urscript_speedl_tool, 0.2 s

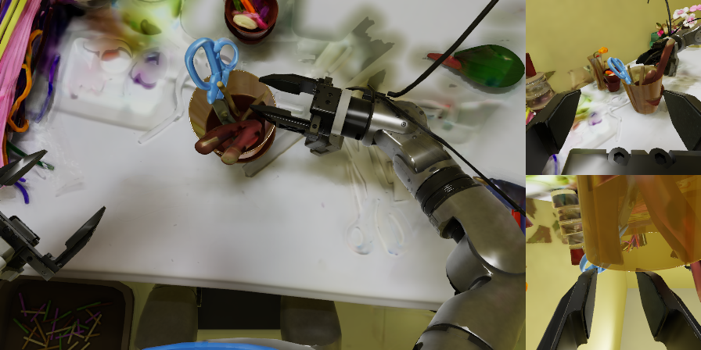R 34 564 175, -95 14 28, -30 -16 -94, 35. L -176 503 53, 70 4 71, 70 19 -69, 80. Camera 704, 6 99 13, 100 -6 0

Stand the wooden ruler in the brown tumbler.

speedl(in_tool([-0.028, 0.001, -0.043, 0.01, -0.01, -0.10]), a=5) # right
rq_move(142) # right
speedl(in_tool([0.000, 0.000, 0.000, 0.00, 0.00, 0.00]), a=5) # left
rq_move(7) # left
